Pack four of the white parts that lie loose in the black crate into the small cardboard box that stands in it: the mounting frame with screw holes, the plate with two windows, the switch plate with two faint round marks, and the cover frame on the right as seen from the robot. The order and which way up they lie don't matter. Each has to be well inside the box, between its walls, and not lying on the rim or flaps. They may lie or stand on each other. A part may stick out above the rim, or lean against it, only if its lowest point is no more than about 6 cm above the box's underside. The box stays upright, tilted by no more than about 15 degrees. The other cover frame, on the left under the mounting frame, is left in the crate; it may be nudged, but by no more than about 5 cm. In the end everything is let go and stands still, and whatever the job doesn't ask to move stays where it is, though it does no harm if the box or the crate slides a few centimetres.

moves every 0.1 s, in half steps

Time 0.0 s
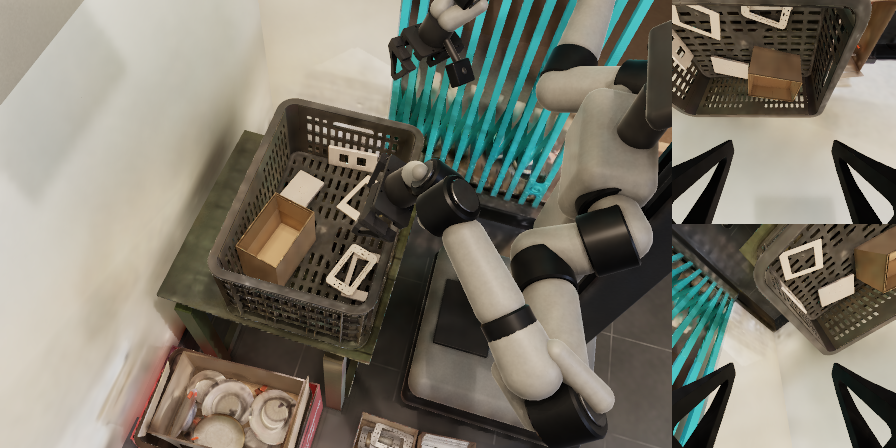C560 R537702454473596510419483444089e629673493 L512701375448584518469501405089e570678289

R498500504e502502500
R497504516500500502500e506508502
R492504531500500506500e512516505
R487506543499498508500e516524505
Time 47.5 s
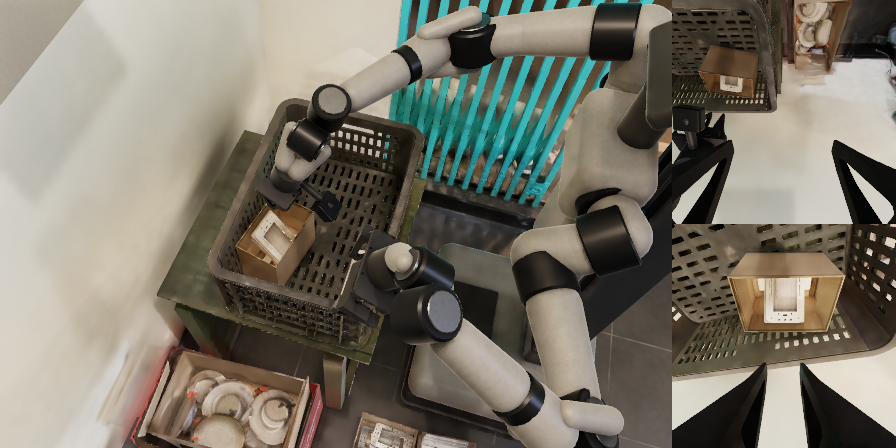C560 R472729396472595515451499413029e559670440 L503696338448583518469501405089e579692285

hold
hold
hold
hold
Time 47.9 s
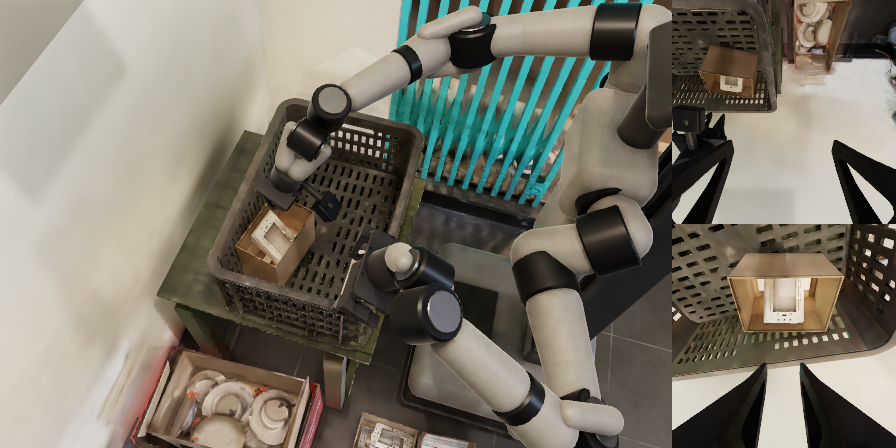C560 R472729396472595515451499413029e559670440 L503696338448583518469501405089e579692285

hold
hold
hold
hold
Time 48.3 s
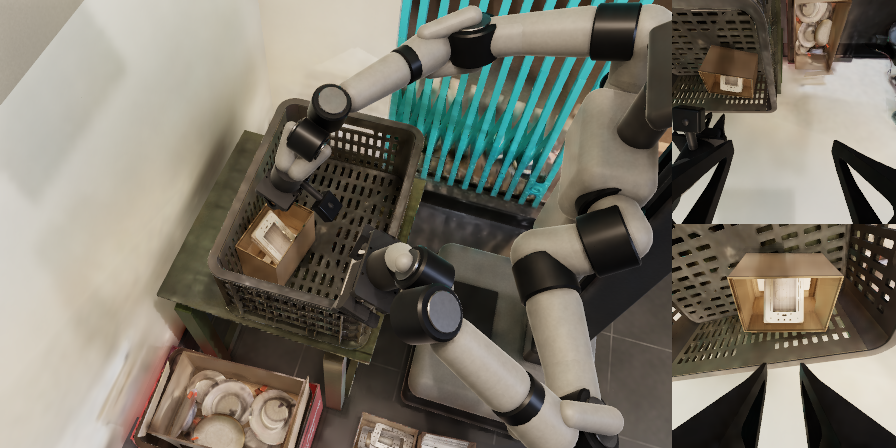C560 R472729396472595514451499413029e559670440 L503696338448583518469501405089e579692285

hold
hold
hold
hold
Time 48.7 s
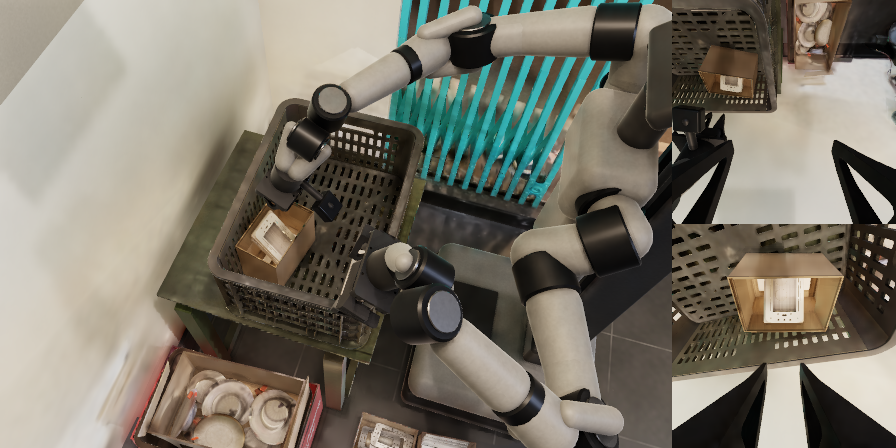C560 R472729396472595514451499413029e559670440 L503696338448583518469501405089e579692285

done
